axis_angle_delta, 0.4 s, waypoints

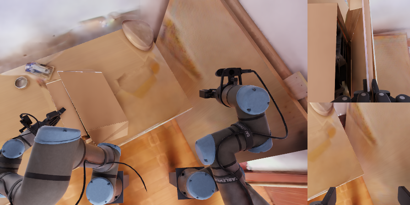R 375 -277 479, 45 0 -89, 2 -100 1, 88. L 393 437 227, 74 -62 -27, 14 -25 96, 6. Camera 80 12 1265, 31 -4 -95, -5 -100 3

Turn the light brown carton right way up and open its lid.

left position: -0.7 1.4 -1.2; rotation: -0.91 -0.40 -0.12 2.6; gripper: 0.0
